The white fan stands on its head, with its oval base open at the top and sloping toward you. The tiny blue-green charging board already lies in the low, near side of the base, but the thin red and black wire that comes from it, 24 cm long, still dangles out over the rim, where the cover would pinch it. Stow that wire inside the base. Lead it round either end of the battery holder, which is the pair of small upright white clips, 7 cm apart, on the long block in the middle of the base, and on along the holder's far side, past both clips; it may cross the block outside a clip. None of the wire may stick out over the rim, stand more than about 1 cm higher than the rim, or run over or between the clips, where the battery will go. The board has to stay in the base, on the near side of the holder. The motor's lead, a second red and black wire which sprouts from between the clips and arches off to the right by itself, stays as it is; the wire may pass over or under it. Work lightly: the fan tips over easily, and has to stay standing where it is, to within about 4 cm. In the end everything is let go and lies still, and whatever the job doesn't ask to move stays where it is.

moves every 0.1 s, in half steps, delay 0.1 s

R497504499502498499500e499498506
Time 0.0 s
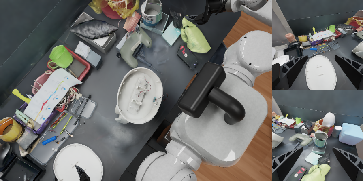C576 R551747398419556519521498598089e649681329 L435749234459558570586500551090e537732200

R488514496504492495500e497496521
R477530491510482489500e491492542
R466542484515472486500e486486562
R456554474518464484500e478484579
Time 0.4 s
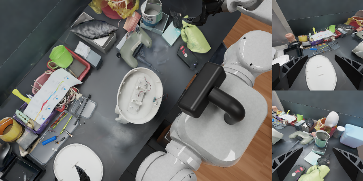C576 R547751397420559515512491599089e647680335 L435749234459558570586500551090e537732200

R448564460520456482500e468484593
R441572446521448484500e454486602
R440576430520440487500e441490608
R441580410518434488500e429494606
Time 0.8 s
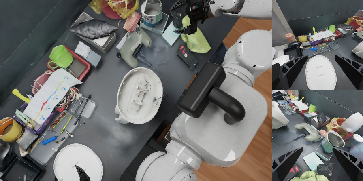C576 R536763389425566499477476594089e640677353 L435749234459558570586500551090e537732200

R447580394518430491500e416498602
R456578378514426496500e406504595
R470574367509426499500e400512585
R484566362504430499500e400516570
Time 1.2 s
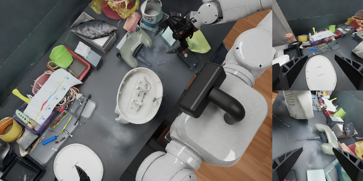C576 R526778367435571472434466567089e624677373 L435749234459558570586500551090e537732200

R496556362499432503500e401522557
R508546370498438504500e405522545
R521540386497446502500e416520533
R523528404495454503500e430520522
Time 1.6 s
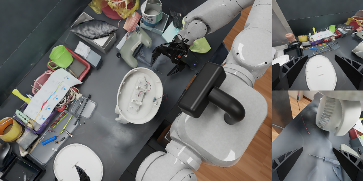C576 R525789340453569446412464530089e605681384 L435749234459558570586500551090e537732200

R522520431495466503500e448516515
R515512461496480501500e468510506
R509508485499492498500e488504503
R503504498
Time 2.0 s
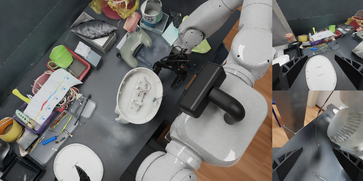C576 R529792328464567435408463513089e596683386 L435749234459558570586500551090e537732200

hold
hold
hold
R498502497500500500460
R498504494500500500460
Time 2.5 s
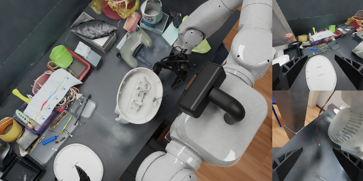C576 R529792328464567435408463512083e595684387 L435749234459558570586500551090e537732200

R497506492500500500460
R496506493500500500462
R496506493500500500474
R497506495500502500489
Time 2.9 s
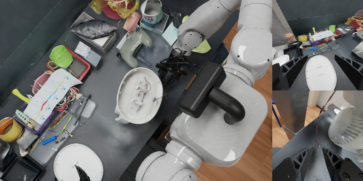C576 R528793326464567435408463512025e594684387 L435749234459558570586500551090e537732200

R497506495
R497506495
R495506496
R495506496
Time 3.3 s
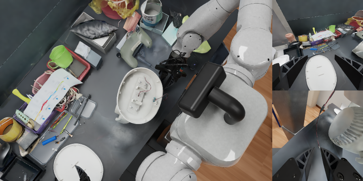C576 R528794325464567435408463513019e592685387 L435749234459558570586500551090e537732200

R497506495
R496506493
R496506493
R496506498
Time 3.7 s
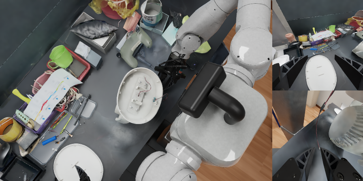C576 R527795323464567435408463513019e590686387 L435749234459558570586500551090e537732200

R496506498
R495506496
R497506495
R497506495
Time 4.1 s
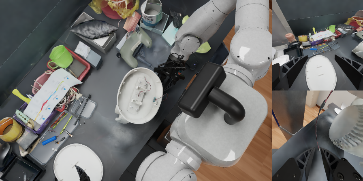C576 R526796322464567435408463513019e589687387 L435749234459558570586500551090e537732200

R497506495
R496506493
R497506495
R495506496
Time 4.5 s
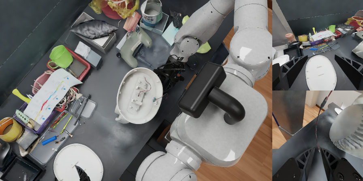C576 R526797321464567435408463513019e587688387 L435749234459558570586500551090e537732200

R495508496501500497500
R496508493
R496506493
R497506495
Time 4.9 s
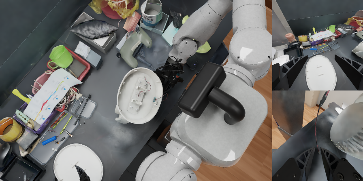C576 R525799319465567435408464512019e585689387 L435749234459558570586500551090e537732200

R496506498
R495506496
R495506496
R496506493
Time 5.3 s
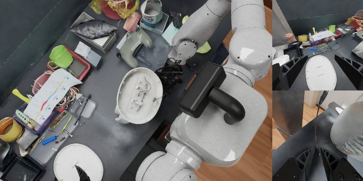C576 R524800318465567435408464512019e584690387 L435749234459558570586500551090e537732200

R497506495
R498504497
hold
hold
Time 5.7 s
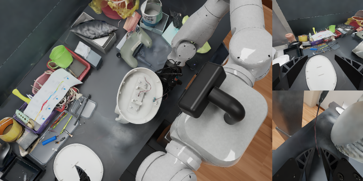C576 R524800317465567435408464512019e583691387 L435749234459558570586500551090e537732200

hold
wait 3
R498500501500500500482
R498500501500500500482
R500500500500500500493
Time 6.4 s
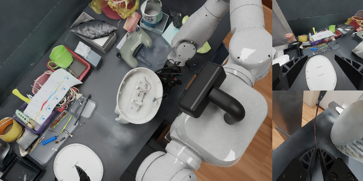C576 R524800317465567435408464513004e583691387 L435749234459558570586500551090e537732200

hold
hold
hold
R511484517
R522468533
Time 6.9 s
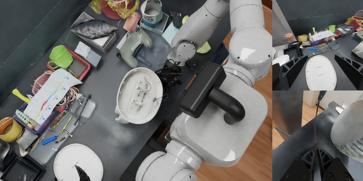C576 R524800318465567435408464513001e584690387 L435749234459558570586500551090e537732200

R530448545499498498500
R532434549498496494500
R525418546497494488500
R521406539496492483500
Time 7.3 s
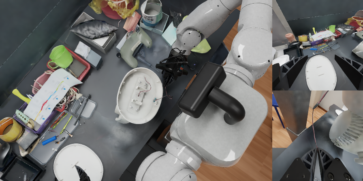C576 R531789326470568433406469510001e596682386 L435749234459558570586500551090e537732200

R511396528496490483500
R503392519496490483500
R493388512496490483500
R489388505498488482500
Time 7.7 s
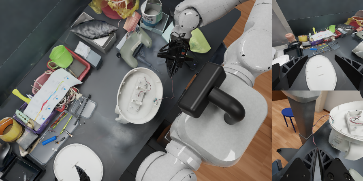C576 R534769331486569429401484503001e606676384 L435749234459558570586500551090e537732200

R486388500498486482500
R484388494496486483500
R482390490503490486500
R482392488510492489500
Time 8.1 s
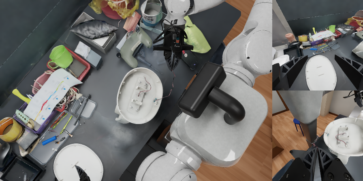C576 R533746331502568427400499496001e604671385 L435749234459558570586500551090e537732200

R474398474511492491500
R465406465511494491500
R471442471509494492500
R477474479507494496500
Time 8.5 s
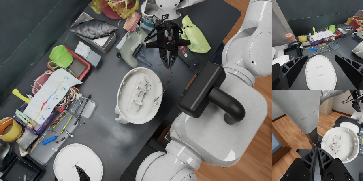C576 R527727325511572431401508492001e596665386 L435749234459558570586500551090e537732200

R481488482
R479486483503498498500
R480486484e463464498
R480488484503498498500e462462496
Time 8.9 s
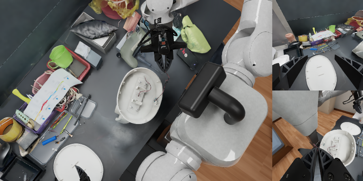C576 R523723321514573433401510491001e588660387 L435749234459558570586500551090e537732200

R481490486504498495500
R489494490
R485496488504500499500
R482498483507502500500
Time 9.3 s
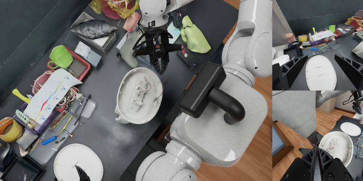C576 R520721318516574435401513490001e581654387 L435749234459558570586500551090e537732200

R480496480508502502500
R481496479508502502500
R483496478507502500500
R483496478507502500500
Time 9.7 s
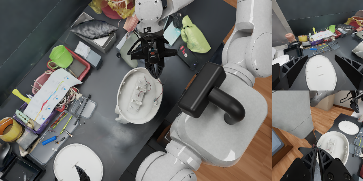C576 R516721315514578438401513493001e576652386 L435749234459558570586500551090e537732200

R482496480507500503500
R484500479507500503500
R483502478507502500500
R485502477507502500500
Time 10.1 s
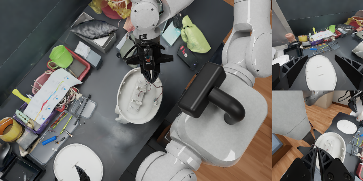C576 R512721310512581442401512496001e571649384 L435749234459558570586500551090e537732200

R483502478508502502500
R482504476507502500500
R484504475507500500500
R486502483
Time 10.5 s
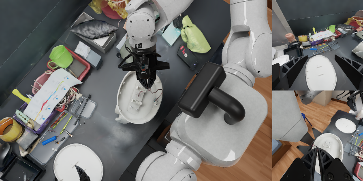C576 R508721306511583446401512498001e565646382 L435749234459558570586500551090e537732200

R486502483506502501500
R484506479507504503500
R485506477506502501500
R487506477507500500500
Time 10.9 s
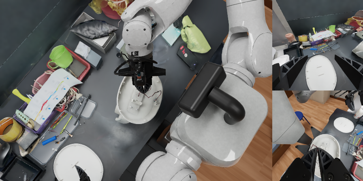C576 R505722302509586449401511501001e559644380 L435749234459558570586500551090e537732200

R487506480507502500500
R488506482
R489506483503500501500
R493502490
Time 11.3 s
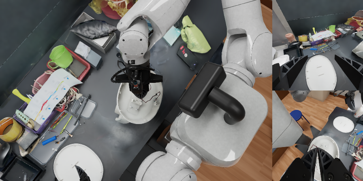C576 R503723298509588453401511502001e554643378 L435749234459558570586500551090e537732200

R495502492503500501500
R492504491506502501500
R492504488
R492502488503502501500
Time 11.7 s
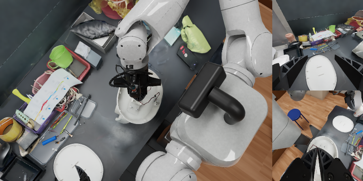C576 R501724296508589455401510503001e551642376 L435749234459558570586500551090e537732200

R492502491
R493504490503500501500
R495504492
R495502492
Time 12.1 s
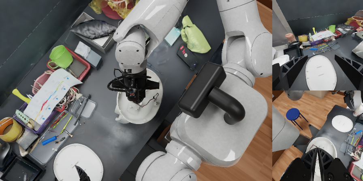C576 R500725294507590456401510504001e548642375 L435749234459558570586500551090e537732200

R495502492503502501500
R495502492
R495502492
R495504492503500501500
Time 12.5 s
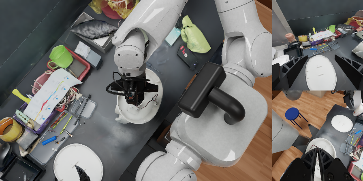C576 R499725292507590458401510505001e546642373 L435749234459558570586500551090e537732200

R495504492
R495502492503500501500
R494502494
R497502495502502499500
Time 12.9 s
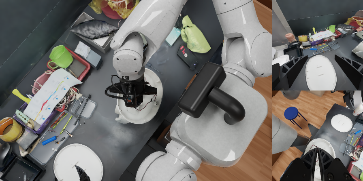C576 R498726291506591459401509505001e544642372 L435749234459558570586500551090e537732200

hold
hold
hold
hold
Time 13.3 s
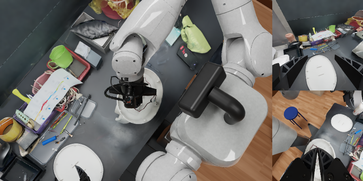C576 R498726291507591460401510506001e543641371 L435749234459558570586500551090e537732200

R498502487
R498506475
R500508471
R500506471
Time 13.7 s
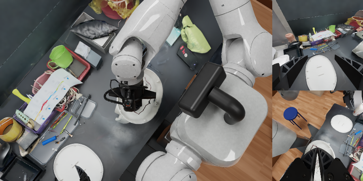C576 R497727287506591460401510506001e541642370 L435749234459558570586500551090e537732200

R500506471
R499506477
R500508478
R498510475
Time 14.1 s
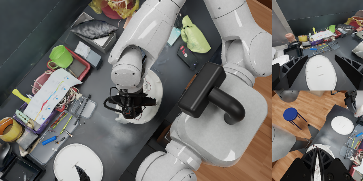C576 R497728282506591460401510506001e537643367 L435749234459558570586500551090e537732200

R500512474e480492477
R499510477e482490476
R498510482
R498510482
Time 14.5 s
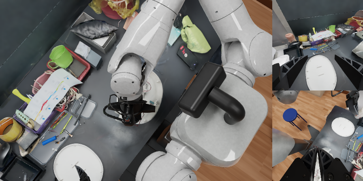C576 R497730277506591459401510506001e533642364 L435749234459558570586500551090e537732200

R500508486
R500506486
R498508487
R500508488e491490482
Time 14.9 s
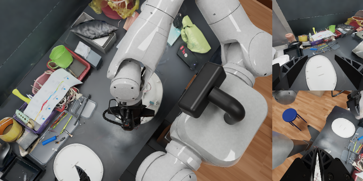C576 R496731274506591460401510506001e531643362 L435749234459558570586500551090e537732200

R498506489e494488483
R497508495
R498508494
R500506493
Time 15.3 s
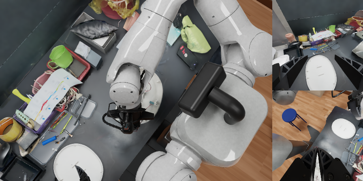C576 R496733272506591460401509506001e529642359 L435749234459558570586500551090e537732200

R500506493
R499506491
R499506491
R500506493
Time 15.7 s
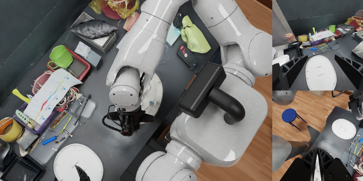C576 R496734270506591460401510506001e528643358 L435749234459558570586500551090e537732200

R500506493e494492487
R499506491e495492484
R497506495
R498506494
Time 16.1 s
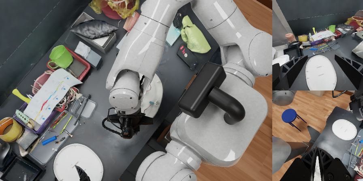C576 R496735269506591460401510506001e527642356 L435749234459558570586500551090e537732200

R499504496
hold
hold
hold
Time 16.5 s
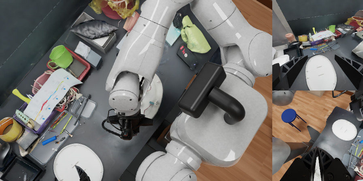C576 R495735268506591460401510506001e526642356 L435749234459558570586500551090e537732200

hold
R496504512506500501500
R491506523509502503500
R488506529512502504500
R488508529512502504500
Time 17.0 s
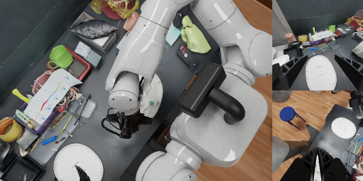C576 R494736271505593463401508507001e526641355 L435749234459558570586500551090e537732200

R489508527509502503500
R489508527509502503500
R490508528512504504500e505476485
R488510529512504504500e505474482
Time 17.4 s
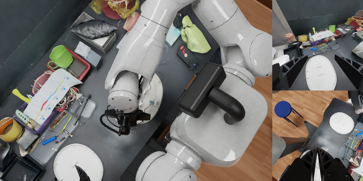C576 R492738276502595470401505510001e527639354 L435749234459558570586500551090e537732200

R490510528511502502500
R490512528511502502500
R490508525509502503500
R493510526509502503500
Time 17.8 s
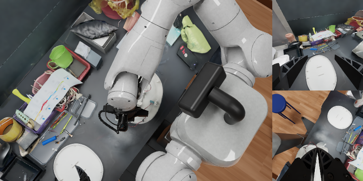C576 R490740281500597477401503512001e527636351 L435749234459558570586500551090e537732200

R494512528512502504500e504480481
R494512528512502504500e504476476
R494512528511502502500
R495512529511502502500
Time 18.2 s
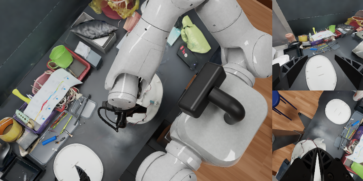C576 R488742287497599485401499514001e528633349 L435749234459558570586500551090e537732200

R496510524509502503500
R496510524509502503500
R500512526511502502500e502480477
R503512529511502502500e503478472
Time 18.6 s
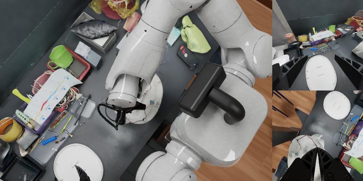C576 R487744292494599491401496516001e527632347 L435749234459558570586500551090e537732200

R501512531513502501500
R501512531511502502500
R500508522508502502500
R505508523508502502500e504486481
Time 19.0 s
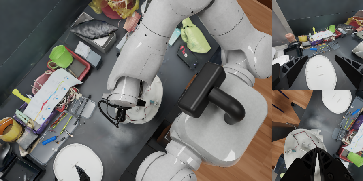C576 R487747297493600499402493517001e528630343 L435749234459558570586500551090e537732200

R505508526509502503500e504482476
R508510531512500504500
R510510529511502502500
R510510529513502501500
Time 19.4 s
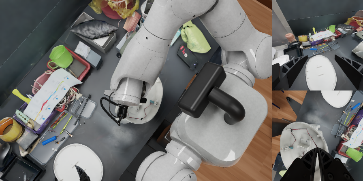C576 R488748302490599506402489518001e528627340 L435749234459558570586500551090e537732200

R506506520508502502500e502488477
R509506518506500501500e505484478
R510506527506500501500
R512508530506502501500
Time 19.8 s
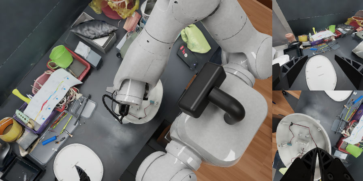C576 R489750307489599511403487518001e528626338 L435749234459558570586500551090e537732200

R511508528506502501500
R513506527507500500500
R513506527e508490495
R512504526e511490498
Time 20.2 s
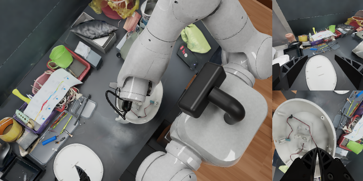C576 R491751312488598515403486518001e529625338 L435749234459558570586500551090e537732200

R512504526
R510502522
R510502520
R509502518
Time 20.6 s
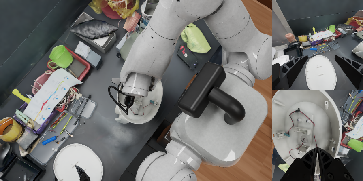C576 R493752316488598516403485518001e530624339 L435749234459558570586500551090e537732200

R507502514
R506502513
R508502512
R508500512
